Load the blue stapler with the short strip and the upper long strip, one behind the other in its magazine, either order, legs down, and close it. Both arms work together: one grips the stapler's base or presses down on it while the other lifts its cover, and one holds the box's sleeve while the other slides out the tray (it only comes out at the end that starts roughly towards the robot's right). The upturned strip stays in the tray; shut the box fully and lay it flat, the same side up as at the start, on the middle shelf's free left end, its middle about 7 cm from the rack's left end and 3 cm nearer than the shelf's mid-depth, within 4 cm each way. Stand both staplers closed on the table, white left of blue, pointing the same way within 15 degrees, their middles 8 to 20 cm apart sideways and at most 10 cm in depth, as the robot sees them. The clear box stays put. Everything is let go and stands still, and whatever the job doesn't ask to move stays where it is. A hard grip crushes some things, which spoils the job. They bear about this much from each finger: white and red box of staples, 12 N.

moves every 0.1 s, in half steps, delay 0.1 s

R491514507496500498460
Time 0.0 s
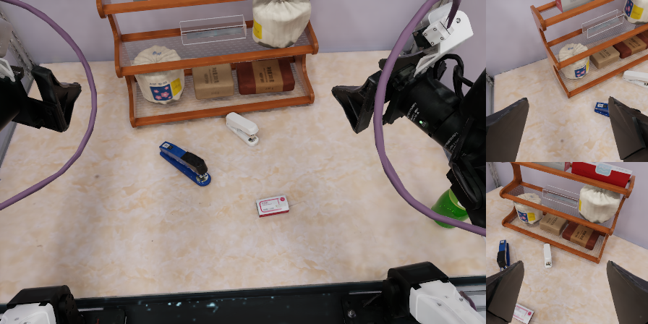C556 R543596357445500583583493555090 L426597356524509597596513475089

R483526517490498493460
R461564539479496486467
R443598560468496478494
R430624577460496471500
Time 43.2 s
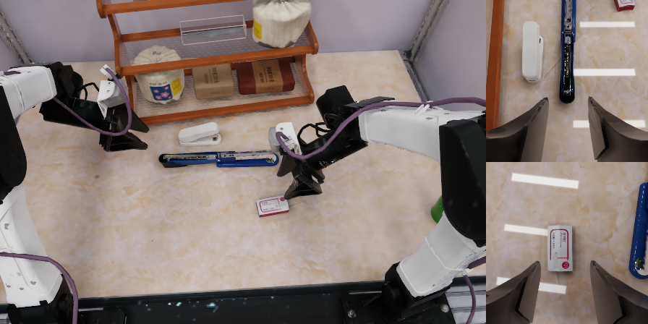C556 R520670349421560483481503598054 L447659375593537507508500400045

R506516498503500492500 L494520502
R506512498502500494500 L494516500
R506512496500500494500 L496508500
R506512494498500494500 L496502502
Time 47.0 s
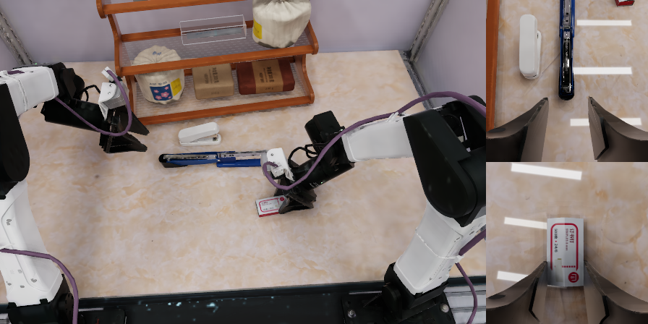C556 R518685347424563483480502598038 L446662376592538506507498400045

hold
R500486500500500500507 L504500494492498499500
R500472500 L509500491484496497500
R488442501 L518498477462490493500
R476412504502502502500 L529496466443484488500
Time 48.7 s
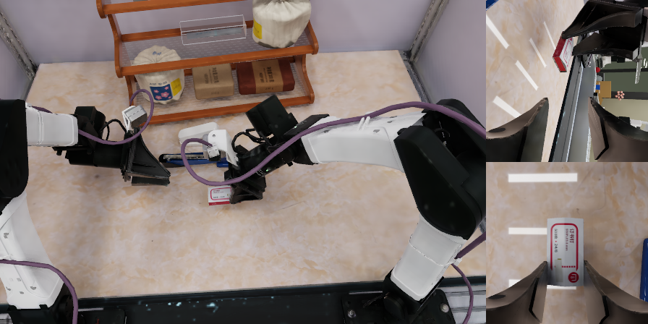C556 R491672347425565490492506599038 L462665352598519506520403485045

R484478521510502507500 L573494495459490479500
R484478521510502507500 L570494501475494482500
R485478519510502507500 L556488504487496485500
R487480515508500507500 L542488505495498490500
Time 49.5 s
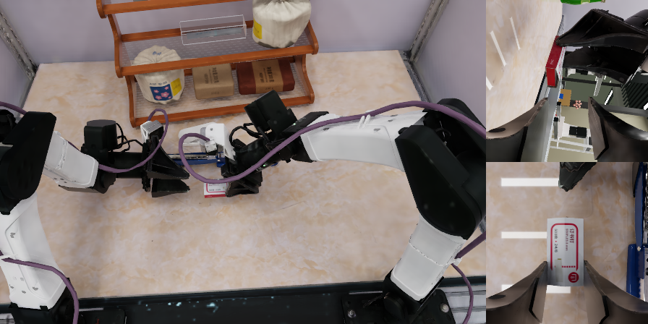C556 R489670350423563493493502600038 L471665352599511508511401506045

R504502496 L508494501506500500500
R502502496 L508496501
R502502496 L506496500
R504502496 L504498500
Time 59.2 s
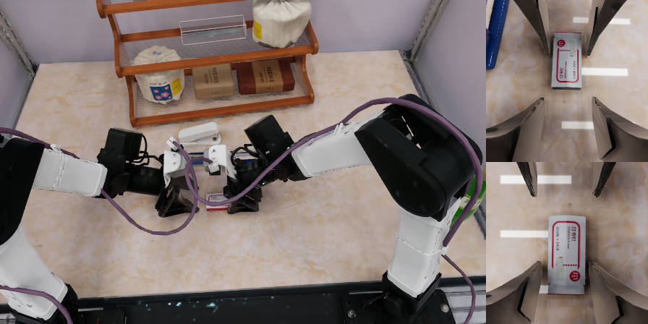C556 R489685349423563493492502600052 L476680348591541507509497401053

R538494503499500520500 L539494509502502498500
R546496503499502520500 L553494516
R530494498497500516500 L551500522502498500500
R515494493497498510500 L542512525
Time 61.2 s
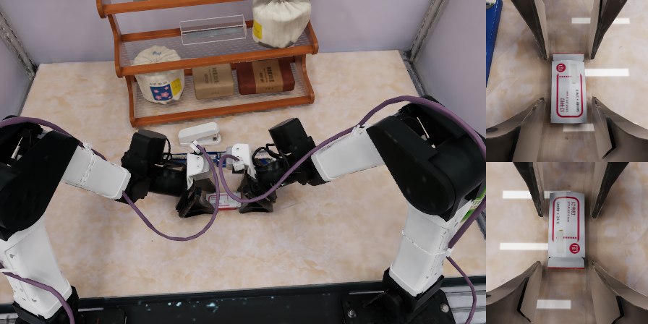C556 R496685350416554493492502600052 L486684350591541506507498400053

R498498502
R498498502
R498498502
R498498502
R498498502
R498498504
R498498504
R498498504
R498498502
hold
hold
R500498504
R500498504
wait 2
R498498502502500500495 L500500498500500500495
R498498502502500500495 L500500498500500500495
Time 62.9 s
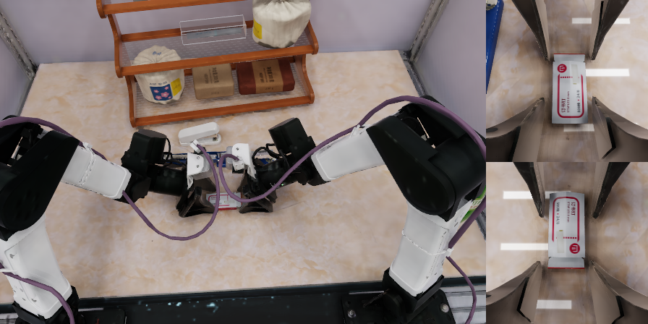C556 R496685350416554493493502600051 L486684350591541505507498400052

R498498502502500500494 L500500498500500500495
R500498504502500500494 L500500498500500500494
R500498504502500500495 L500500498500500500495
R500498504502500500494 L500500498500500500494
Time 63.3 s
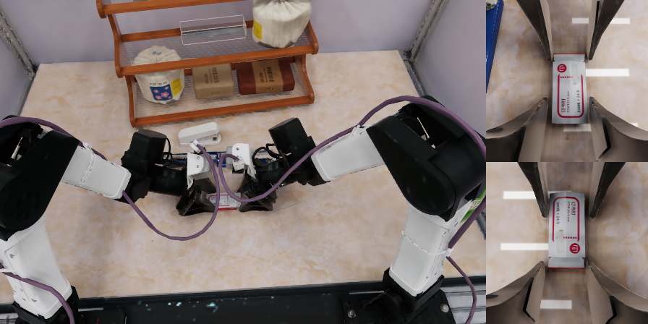C556 R496685350416554493493503600043 L486684350591541505507498400044

R498498502502500500494 L500500498500500500494
R498498502502500500494 L500500500500500500495
R498498504502500500494 L500500500500500500494
R500498504502500500494 L500500500500500500494
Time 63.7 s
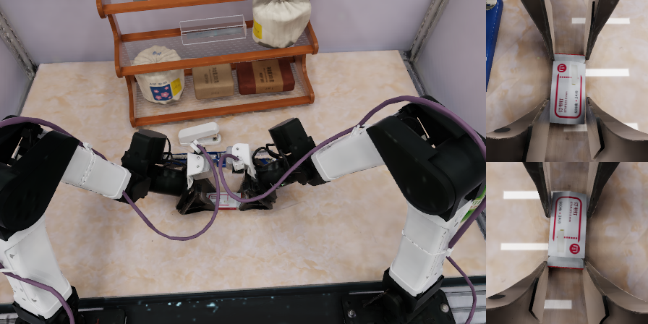C556 R496685350416554493493503600038 L486684350591541505507498400039

R500498504502500500495 L500500500500500500495
R500498504502500500495 L500500500500500500495
R506498504502500500507 L500502500500500500507
R512498503 L500506500
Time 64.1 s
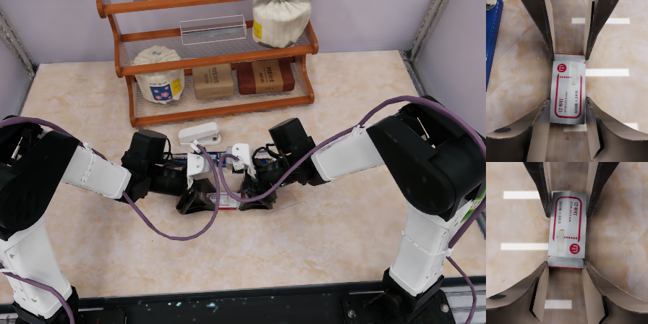C556 R496685350416554493493503600037 L486684350591541505507498400039

R524498504 L500506500
R536498503 L500506500
R548498502 L500506500
R552500502 L498506498
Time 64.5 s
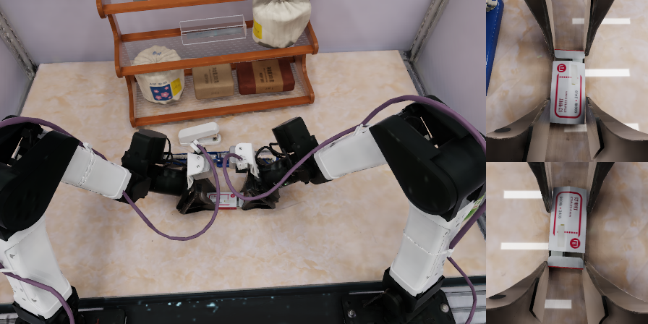C556 R500685350416554492492503600037 L486684350591540506507498400039

R550500502 L498506498
R546498501 L498506498
R536498501 L498506496
R526498500 L498504496
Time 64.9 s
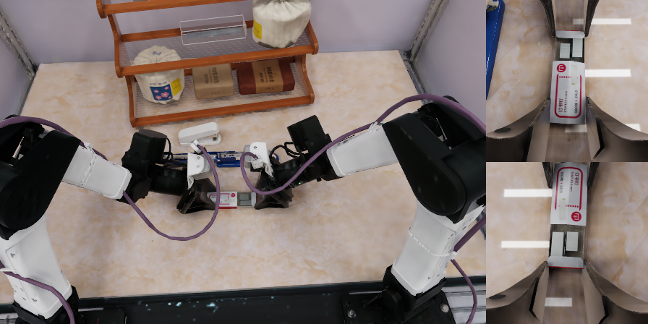C556 R506685351417555492493503600037 L486684350591540506507499400039

R516498497 L498504496
R508498497 L498504496
R506498496 L498504496
R504498498 L498504496
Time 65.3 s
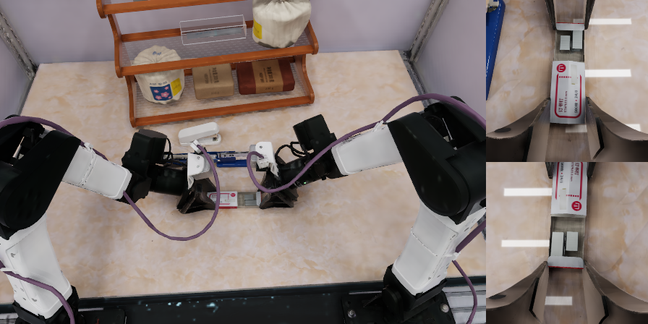C556 R508685351417555492493503600037 L486684350591540506507499400039

R504498498 L498504496
R502498498 L498504496
R502498496 L498504496
L496504498
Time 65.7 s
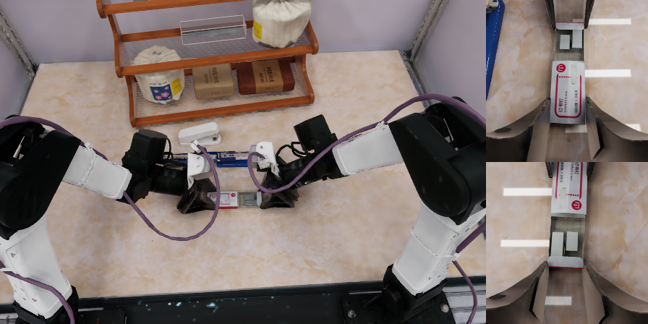C556 R508685351417555493493502600037 L486684350591540505506499400038

L496504498
L496504500
L496504500
L496504500
L496504500
L496504500
L498504498
L498504498
L498504498
L496504500
L498504498
hold
R500500500498500500514
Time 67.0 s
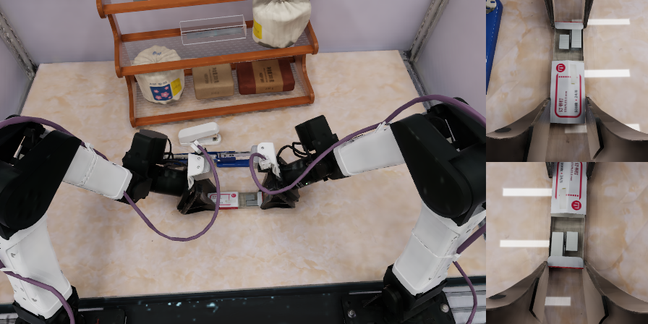C556 R508685350416554493493502600037 L486684350592540505506499400038

R500500500498500500509
R500500500500500500507
hold
hold
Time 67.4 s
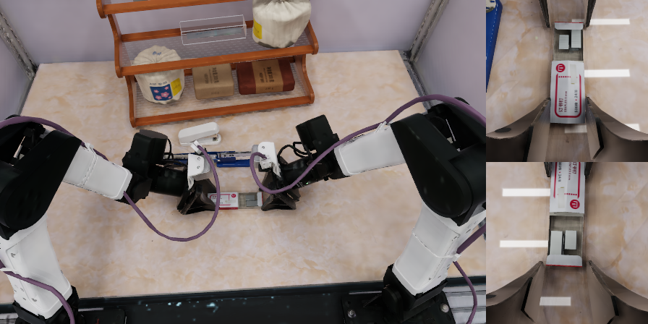C556 R509685351416554493493502600047 L486684350592540505506498400038

hold
hold
R502484500
R504468500
R506448502496512498500
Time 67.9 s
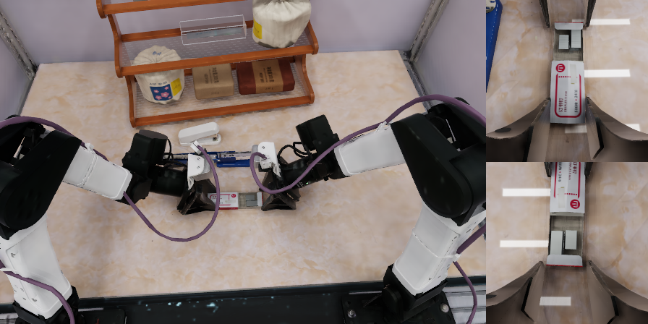C556 R509684350417555493493502600047 L486684350592540505506499400038

R504432506496522496500
R497446512491546491500
R495472516485568483500
R493502514478586478500
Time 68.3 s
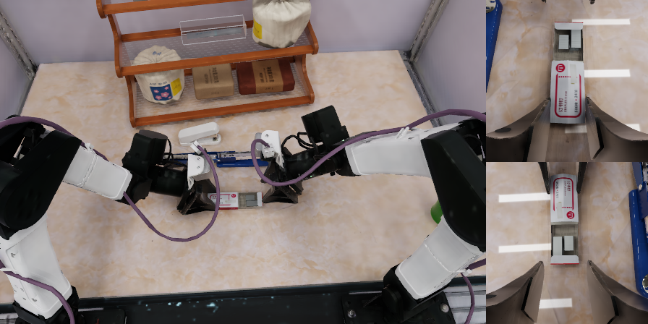C556 R509674351416554503505502600047 L486684350592540505506499400038

R493514518476598474500
R496510532480608476500
R497500542484614477500
R499498546488616477500
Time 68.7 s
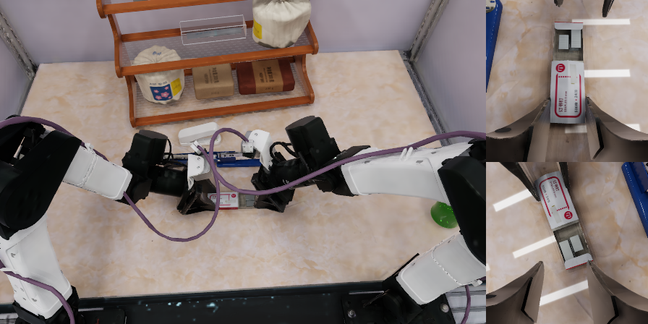C556 R506676348430567524542511590047 L486684350592540505506499400038

R501496546488618477500
R500486550492618477500
R498486552492620477500
R507494545492618475500
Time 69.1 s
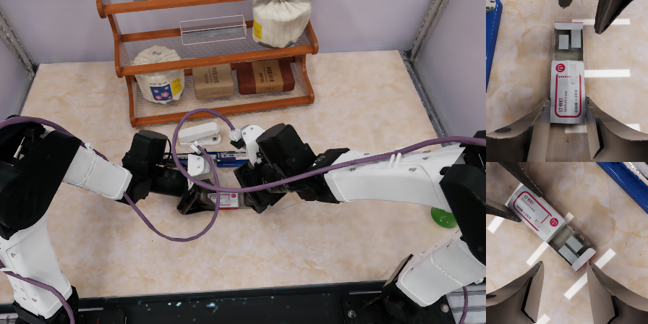C556 R503675350454576545578511562047 L486684350592540505506499400038

R513500537490616473500
R520510530494604475500
R522516526498592476500
R527528518501566480500
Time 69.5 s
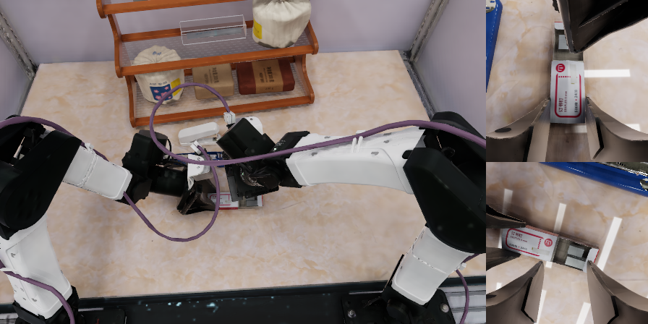C556 R501676353483584552597506522047 L486684350592540505506499400038

R525534516507544484500
R519520517511528489500
R513508519513518491500
R511504519513514491500
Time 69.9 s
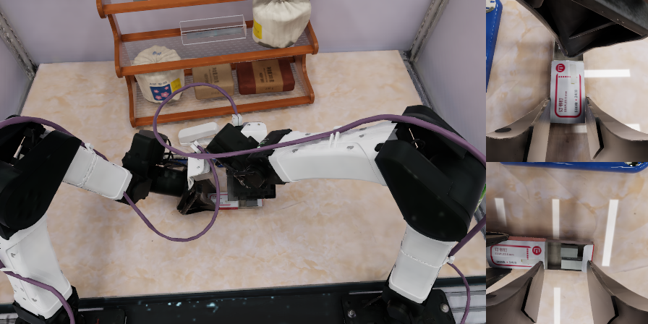C556 R503680353494586551600503508047 L486684350592540505506499400038

R511504517513512491500
R511504517513510489500
R511504517513510489500
R509502517511508489500
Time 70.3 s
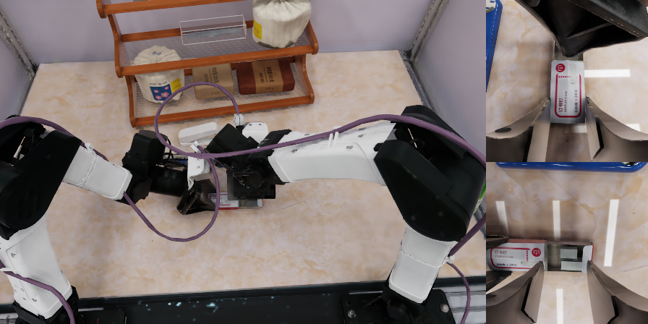C556 R503681353496585552600502505047 L486684350592540505506499400038

R507498515511506493500
R503490514508504497500
R499486512508504499500
R497488510
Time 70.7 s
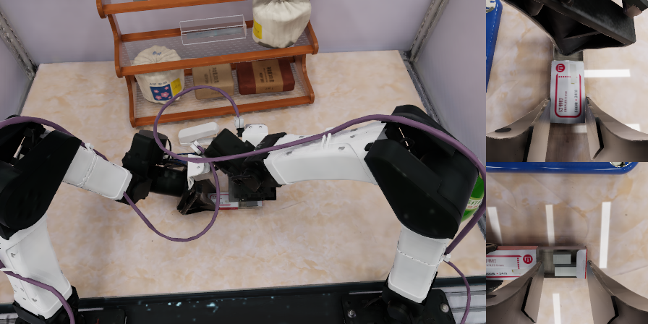C556 R505682354501584555600497503047 L486684350592540505506499400038

R496490506
R498496502
hold
hold
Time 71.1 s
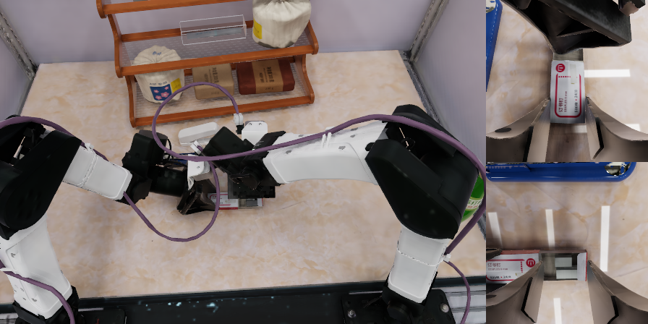C556 R504681355501583556600498502047 L486684350592540505506499400038

R498500498498498502492
R498500498498498502492
R498500498498498502484
R498500498498498502489
R498500498498498502492
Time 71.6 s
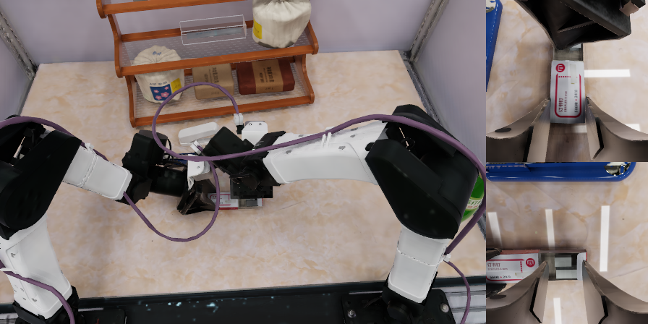C556 R504681355501583556600498502030 L486684350592540505506499400038

hold
hold
hold
hold
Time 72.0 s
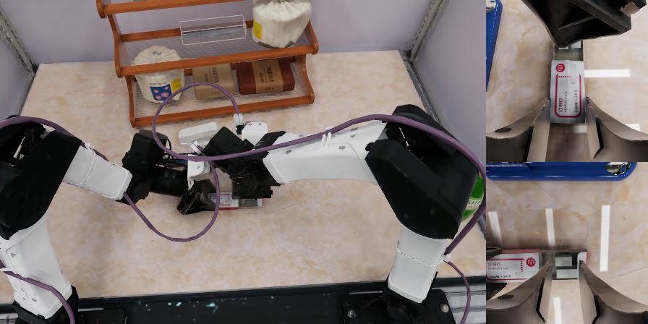C556 R504681355500583556600498502029 L486684350592540505506499400038

hold
R500500500500500504500
R500500500502500506500
R500502502501500508500
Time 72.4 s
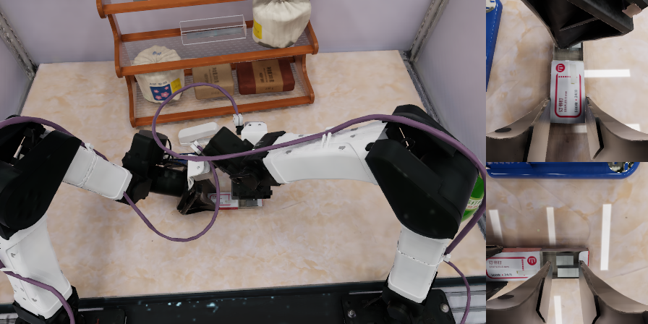C556 R503681355499583555600499503029 L486684350592540505506499400038

R500502500501500508500
R504506498499500508500
R506508496499500508500
R506508496499500508500
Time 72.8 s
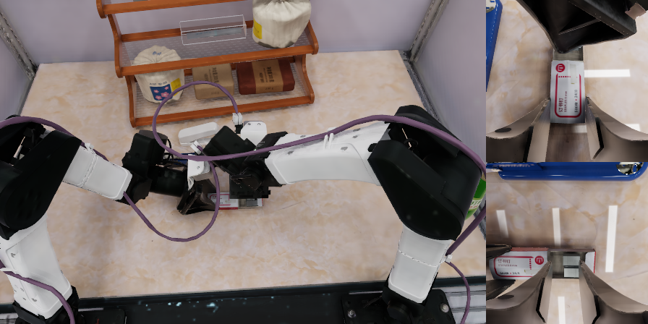C556 R502681355495583555600503504029 L486684350592540505506499400038

R506508496499500508500
R504506496501500508500
R504508498501500508500
R506508498501500508500
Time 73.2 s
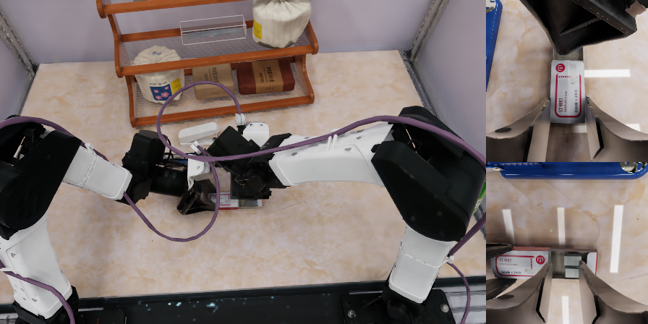C556 R502681355492583555600507504029 L486684350592540505506499400038

R504508498499500510500
R504510498499500508500
R504510498499500508500
R504514498
